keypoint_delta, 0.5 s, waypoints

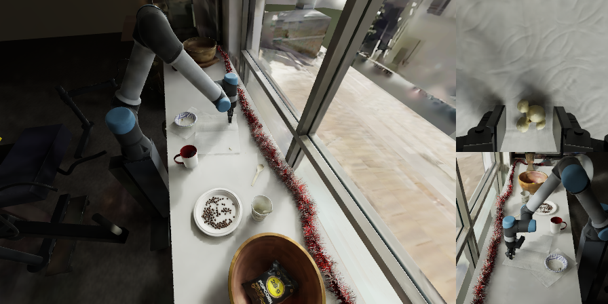R 19 809 955, 0 100 0, 7 0 100, 35. Camera 836, 0 77 64, 100 0 0

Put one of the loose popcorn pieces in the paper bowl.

R500501501501499508500499491
